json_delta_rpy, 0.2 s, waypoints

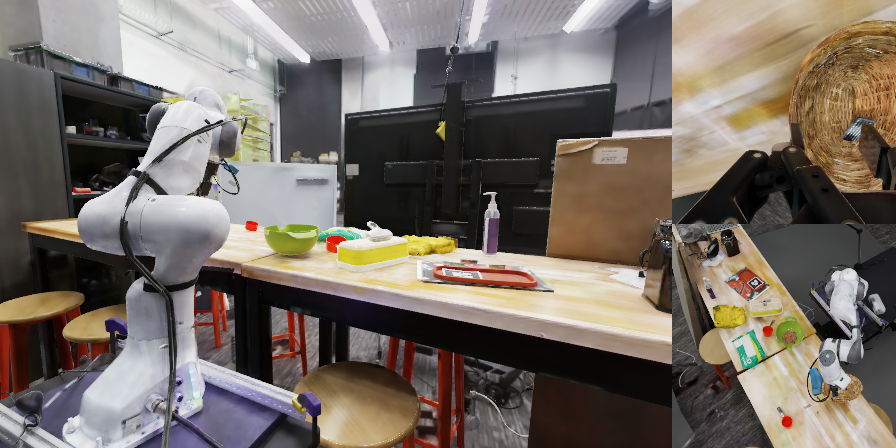R 549 520 161, -12 29 -95, -50 -84 -19, 46. Camera -387 -553 239, 89 44 -13, 44 -90 1

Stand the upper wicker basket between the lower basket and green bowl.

{"arm": {"position": {"x": -12.1, "y": 37.8, "z": -40.5}, "rotation": {"roll": 0.4, "pitch": -0.3, "yaw": 0.8}}}
